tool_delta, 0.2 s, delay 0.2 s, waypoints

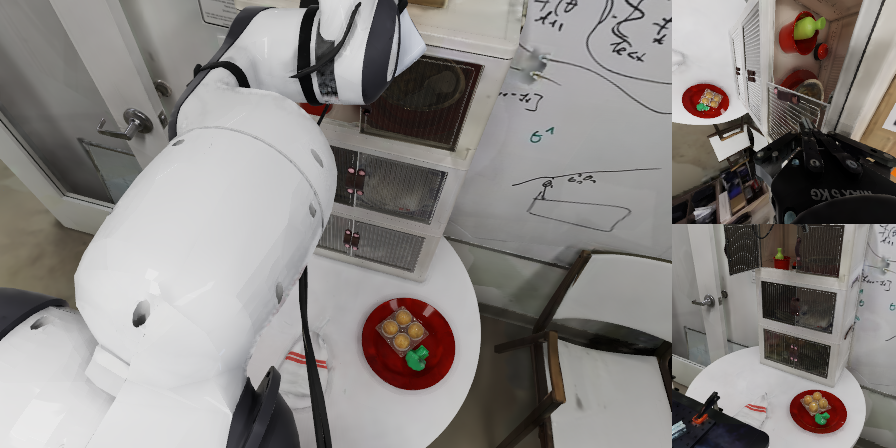R 87 460 611, 26 82 51, 17 -55 81, 0. Camera 1224, 0 84 54, 100 0 0

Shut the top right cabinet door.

R500508505502501501499
